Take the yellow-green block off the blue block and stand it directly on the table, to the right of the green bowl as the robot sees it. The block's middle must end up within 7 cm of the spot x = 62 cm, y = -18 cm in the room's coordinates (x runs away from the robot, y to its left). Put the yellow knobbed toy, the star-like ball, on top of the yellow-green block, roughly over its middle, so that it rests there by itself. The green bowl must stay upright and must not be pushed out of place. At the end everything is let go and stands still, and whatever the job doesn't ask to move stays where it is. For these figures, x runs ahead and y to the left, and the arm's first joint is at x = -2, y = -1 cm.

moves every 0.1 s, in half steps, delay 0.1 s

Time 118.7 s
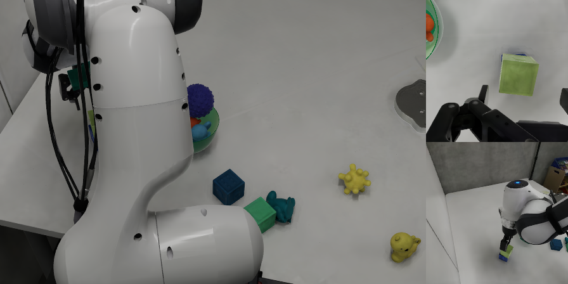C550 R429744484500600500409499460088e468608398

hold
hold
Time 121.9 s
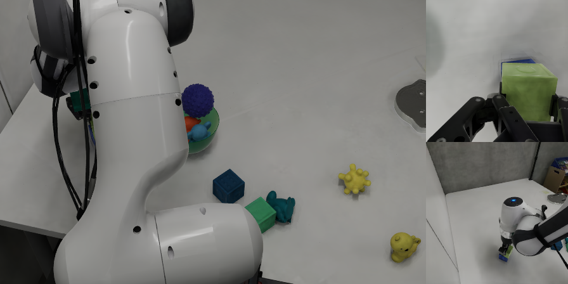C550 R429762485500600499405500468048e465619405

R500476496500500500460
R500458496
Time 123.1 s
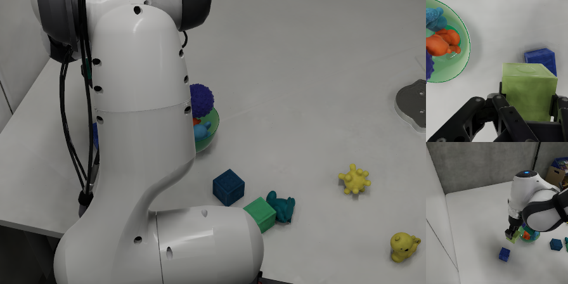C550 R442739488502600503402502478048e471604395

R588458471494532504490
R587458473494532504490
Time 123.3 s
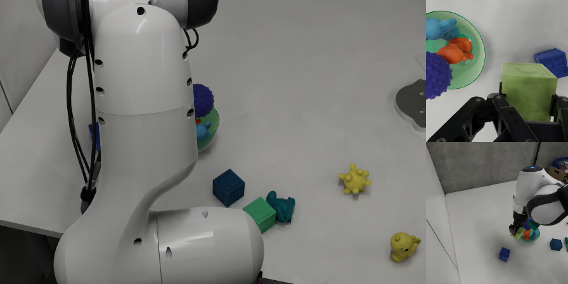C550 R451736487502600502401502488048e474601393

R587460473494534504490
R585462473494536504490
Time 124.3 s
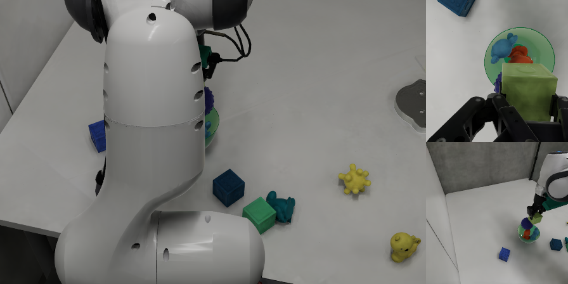C550 R485728485502600501404502529048e483595388

R583498481496538506490
R583500481496538506490
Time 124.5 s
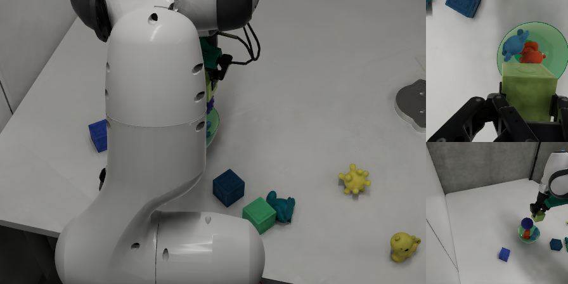C550 R494728485503600501408502540048e485595387

R581506483496538506490
R581514485496538506490
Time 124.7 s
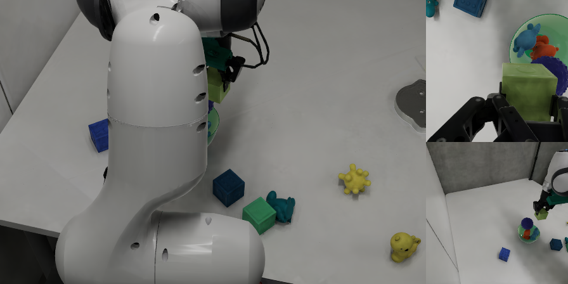C550 R501728484503600501413502549048e487595387

R579522487496536506490
R580530491496536506490
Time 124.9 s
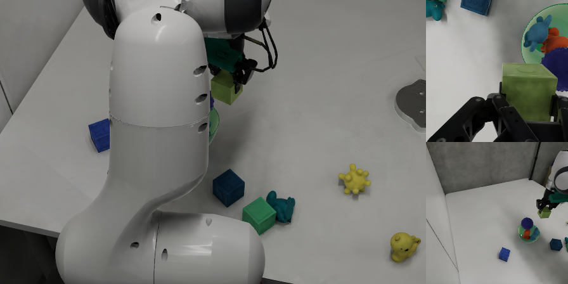C550 R508729483503600501418502557048e489595387

R578538497498534506490
R578542505498534506490
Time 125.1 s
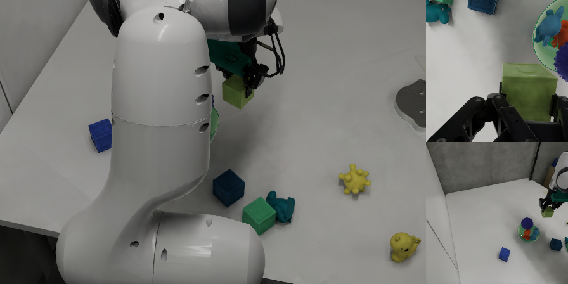C550 R513730482503600500421502562048e490596388

R581546509500532506490
R581548513500532506490
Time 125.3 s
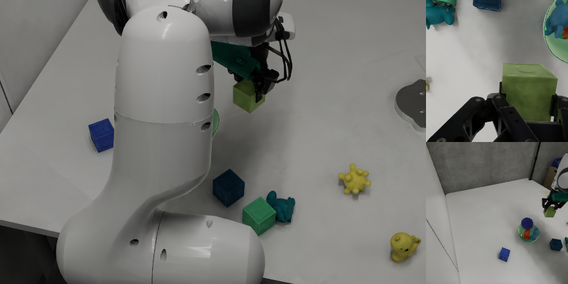C550 R521732481502600499428502570048e492597389

R583548513502530506490
R583548515502530506490
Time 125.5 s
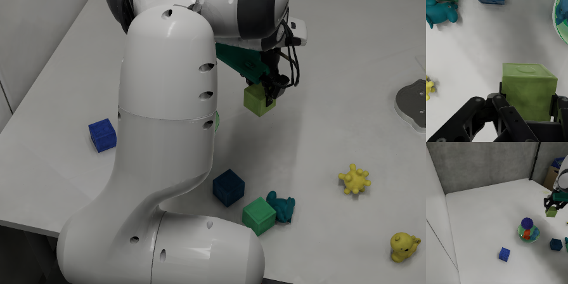C550 R527735481502600499434502575048e494599391

R583548515502528506490
R583548515502526504490
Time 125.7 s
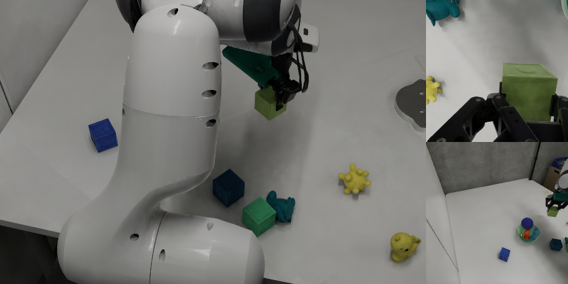C550 R532737480502600499438502578048e496601393

R583550515502520504490
R583550515502514504490
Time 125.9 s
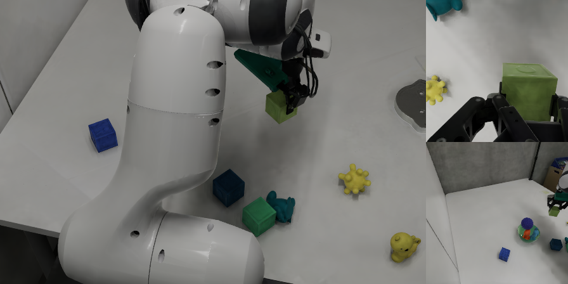C550 R538740480502600499443502582048e498604395

R581556515502510506490
R581560515502504506490
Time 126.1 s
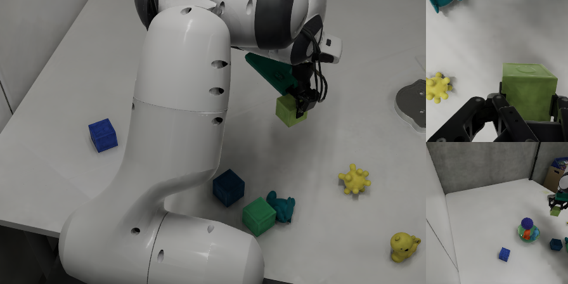C550 R546744480503600499447502585048e502607397

R573572516502500506490
R565582516502498506490
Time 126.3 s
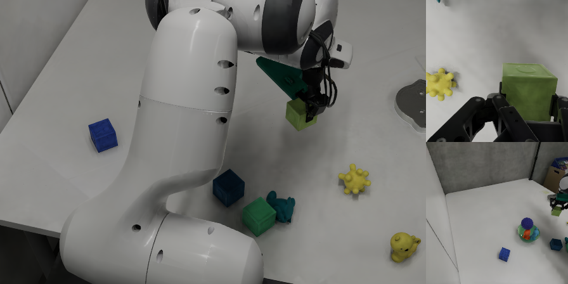C550 R552747480503600499449503586048e504611398

R549592517502498508490
R535598520504496508490
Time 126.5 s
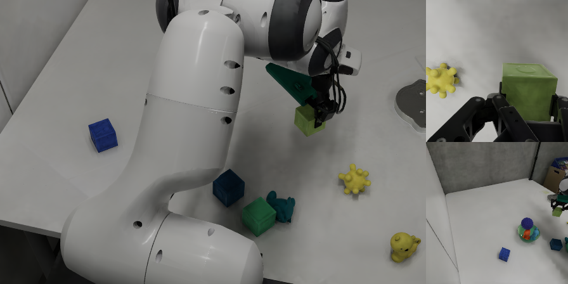C550 R557750479503600498450503586048e506614400

R519578521504496508490
R509572521504496508490
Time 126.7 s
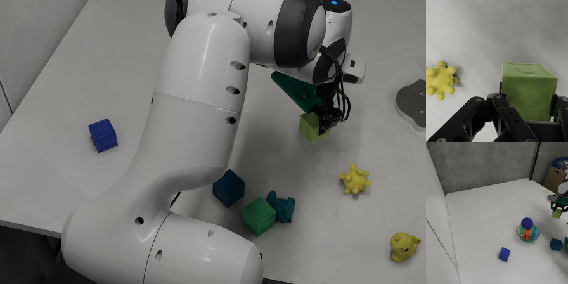C550 R560758479503600498450503587048e509619402

R503564520504496508490
R499558518504496508490
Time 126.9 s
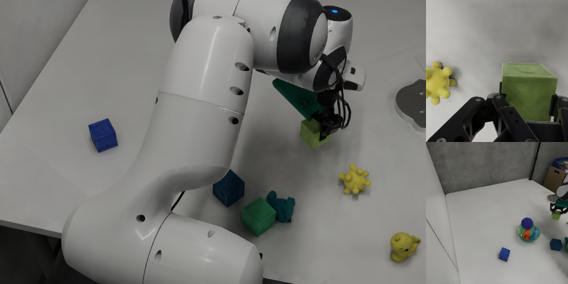C550 R561763480503600498450504586048e510623404

R499550516504496508490
R501544514504498508490
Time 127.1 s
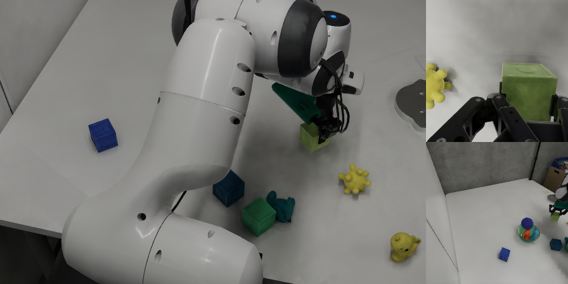C550 R561766480503600497450504586048e511626405

R501540514504498508490
R501536514506498508490
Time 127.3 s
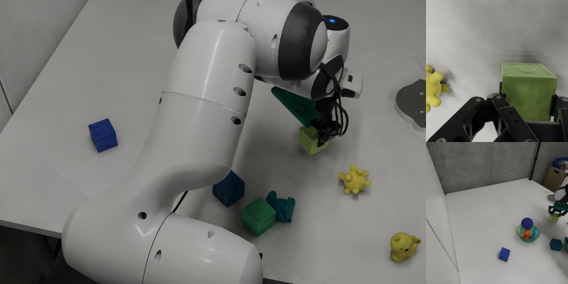C550 R561768480503600497449504586048e511627406

R501530514506498508490
R499528512504498508490
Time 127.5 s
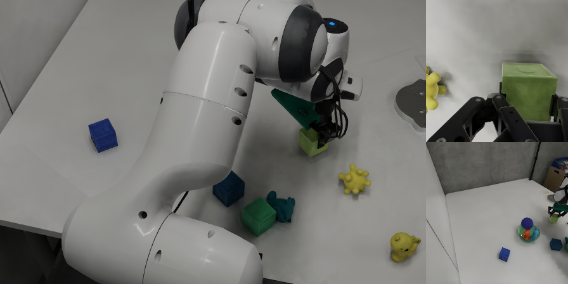C550 R561771480503600498450504586048e511629406

R499528510504498508490
R499530510504498508490
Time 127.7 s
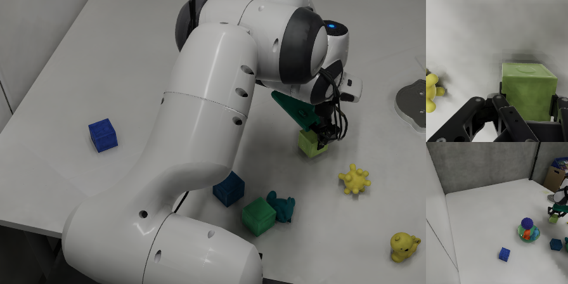C550 R561772480503600498450504586048e512630407

R499526510504498508490
R499522510504498508490
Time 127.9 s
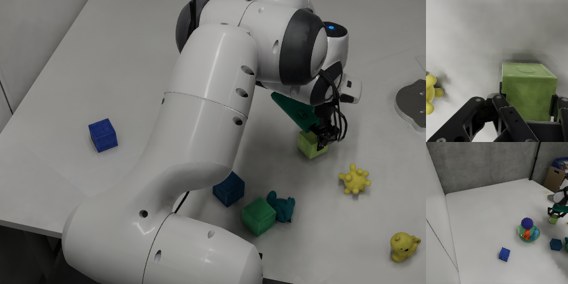C550 R561773480503600497450504586048e512631407

R499516510504498508540
R499512510504498508540
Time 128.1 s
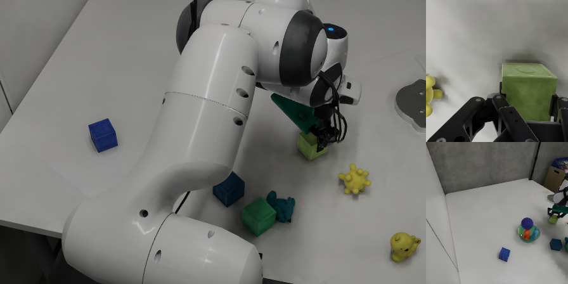C550 R561774480503600497450504586048e512632407

R499510510504498508540
R498510508504498506533
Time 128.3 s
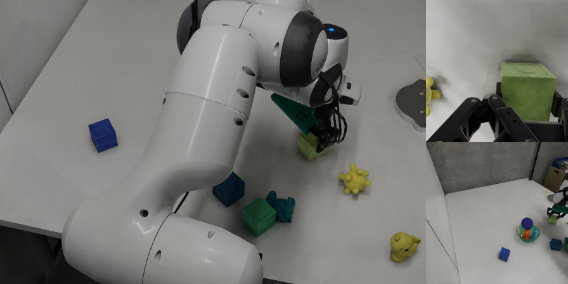C550 R561774481503600498450503586056e512632407

R500508504502498504524
R498506502502498502515
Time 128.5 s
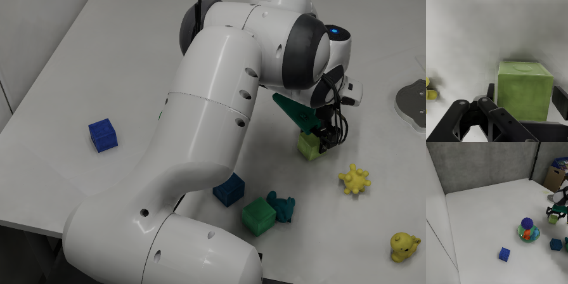C550 R561775482501600499449501586078e513633407

R498502502500498502506
hold
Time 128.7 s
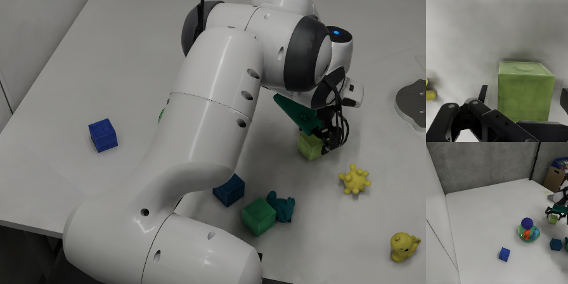C550 R561776482500600500449500586088e514633407

hold
hold
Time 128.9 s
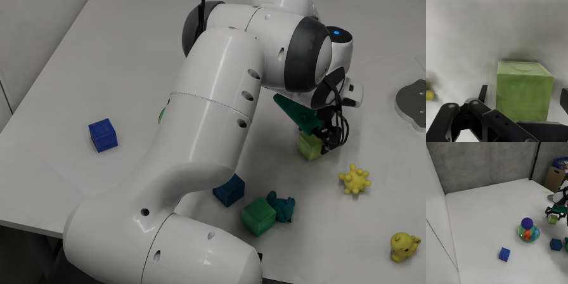C550 R561776482500600500448500586088e514634407

R500498496
R500500496
R500500496
R500500496
R500500496
R498500496
R498500496
hold
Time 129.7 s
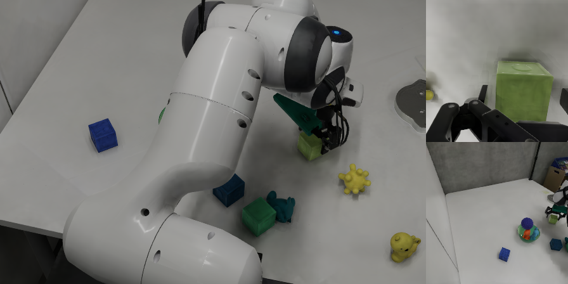C550 R561776482499600500448500586088e514634407

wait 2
R500478498
R500458498
R502430498
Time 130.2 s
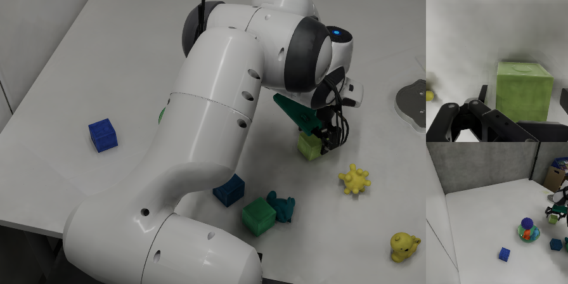C550 R561775482499600500448500586088e514633407

R502406494
R508400471
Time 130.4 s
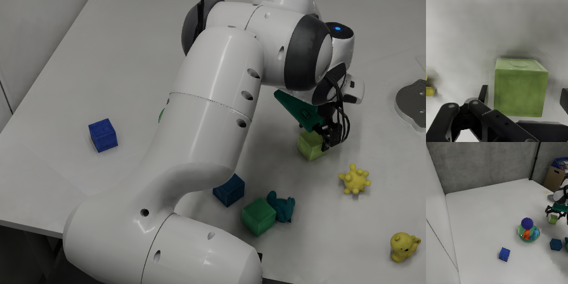C550 R561774483499600500448500586088e514633407

R513404449
R521430421
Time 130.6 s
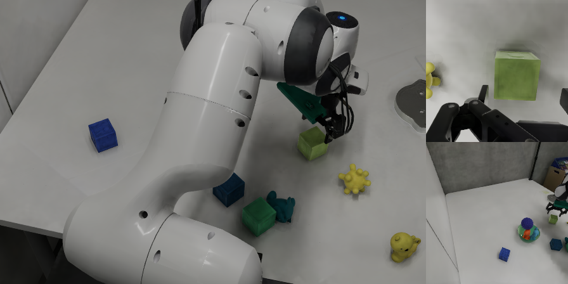C550 R562767484499600501449499586088e513629405

R526456402
R530478394
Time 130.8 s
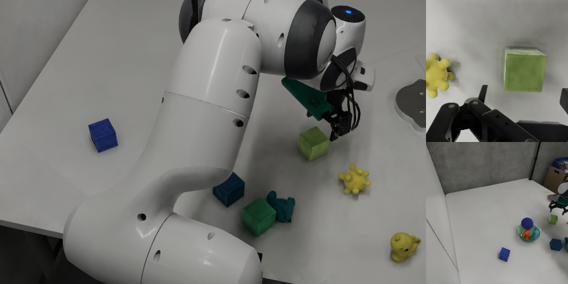C550 R564761481499600501449499586088e513624403

R532488394
R534492400
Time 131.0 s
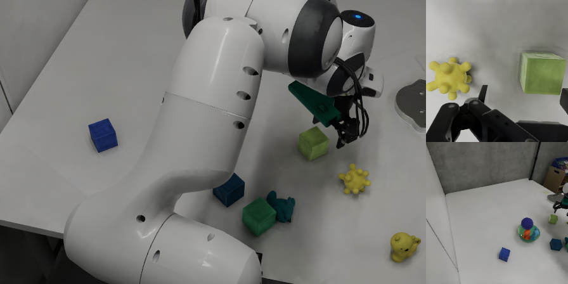C550 R568760472498600499449500586088e515620400

R531490408
R518488431
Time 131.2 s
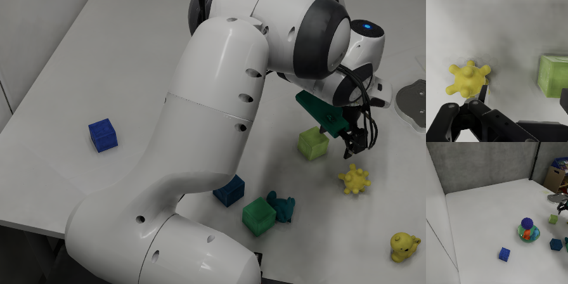C550 R571761465498600498449501586088e517618398

R515484443
R511484451
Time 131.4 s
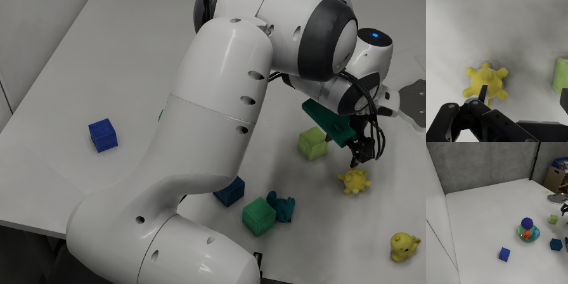C550 R574761459498600498449501586088e518616396

R509484455
R510486459
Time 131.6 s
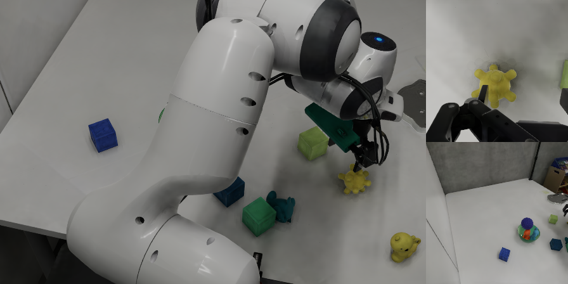C550 R575761457498600498448501586088e519615395

R506486468
R504486474
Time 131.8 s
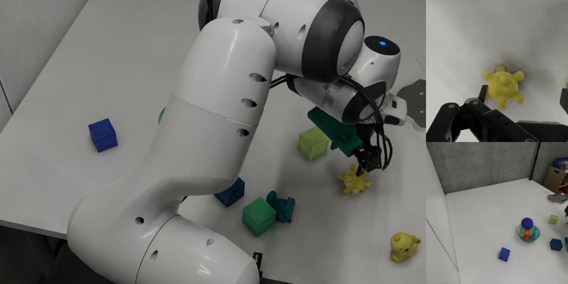C550 R576761454498600498448501586088e519615394

R503486478504500496500
R503486478504500496500
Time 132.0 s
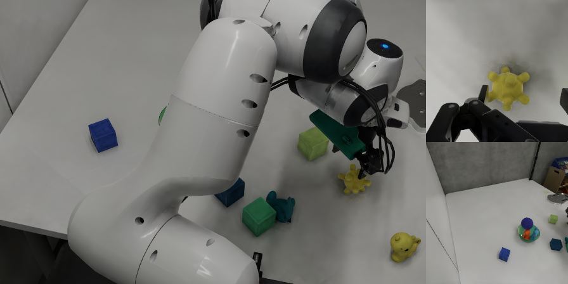C550 R577761452498600498448501586088e520614394

R505486478
R507486476
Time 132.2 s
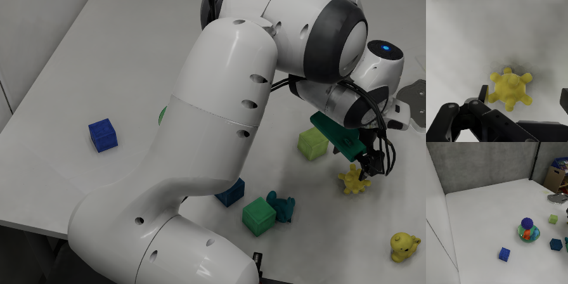C550 R577761451498600498448501586088e520614393

R507486478
R505486484
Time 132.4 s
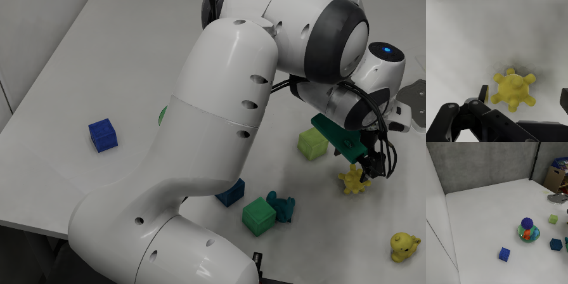C550 R578762450498600498448501586088e521613393

R501486490
R500486494
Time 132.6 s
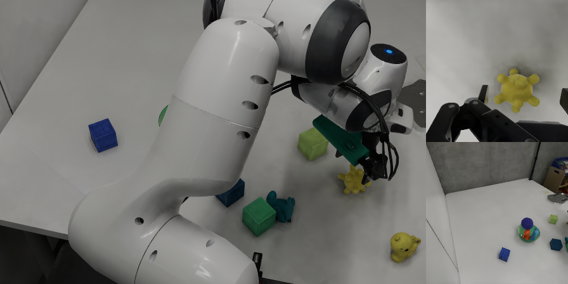C550 R578762449498600498448501586088e521613392

R498486494
R498486494
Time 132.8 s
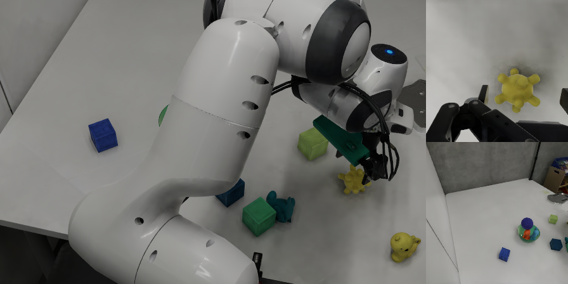C550 R578761449499600498448501586088e521613392

R496486494
R496488496
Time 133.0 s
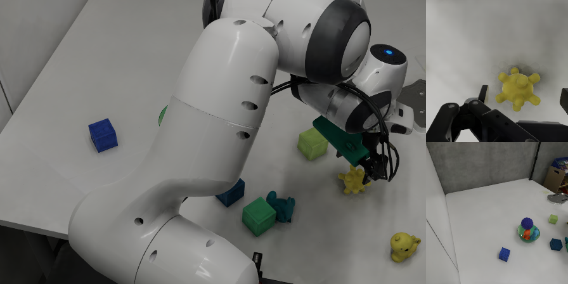C550 R578761448499600499448501586088e521612392

R496492498
hold
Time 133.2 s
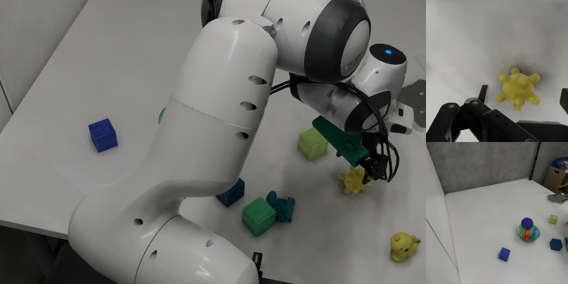C550 R578760448500600499448500586088e520611391

hold
R500504502
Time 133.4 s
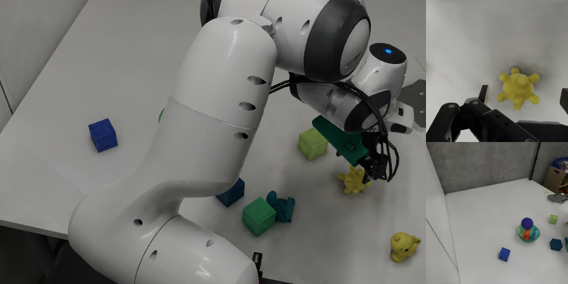C550 R578759447500600500448500586088e520611391

R500506504
R502504504
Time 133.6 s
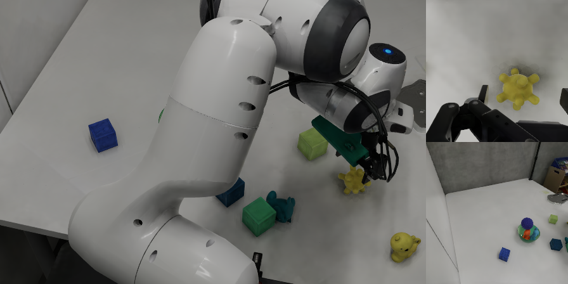C550 R578759448500600500448500586088e520611391

R502504502
R504504502
R504504502
R504504502
R504504502
R504504502
R504504502
R504504502
R504504502
R502504504
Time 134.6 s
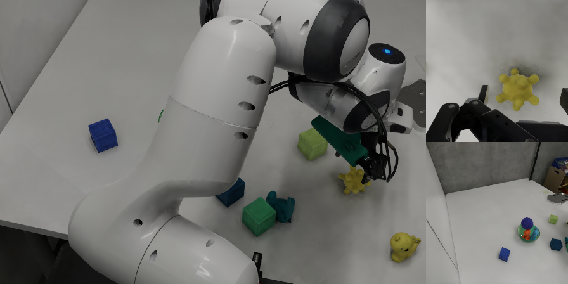C550 R577759447500600499448500586088e520611391

R502502504
hold
